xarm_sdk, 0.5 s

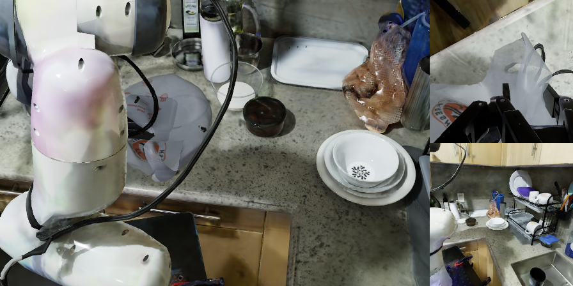R 492 2 100, 3 3 -100, 75 66 4, 43. Camera -432 -84 1045, 65 -15 -75, -23 -97 0
arm.set_servo_cartesian([492.2, 1.7, 100.2, 177.7, 0.0, 131.4])
arm.set_gripper_position(405)

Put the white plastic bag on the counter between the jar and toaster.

arm.set_servo_cartesian([492.4, 3.7, 90.2, 178.2, 0.9, 131.2])
arm.set_gripper_position(37)
